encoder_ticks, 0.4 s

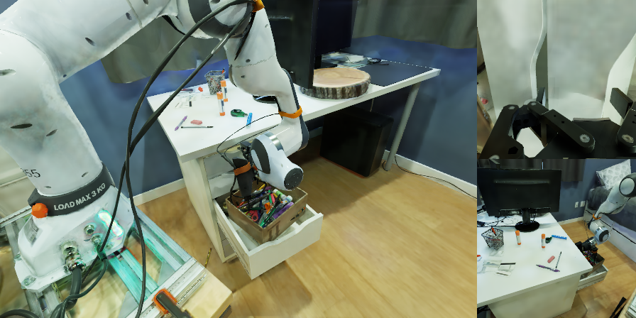R joints -16 66 -2 -105 91 107 -79, 533 65 -107, 33 89 -32, 11 30 95, 88. Camera -33 -487 432, 58 59 -57, 66 -74 -9
1872,2794,2023,855,3084,3269,1145,88

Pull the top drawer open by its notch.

1888,2821,2029,884,3095,3292,1151,88
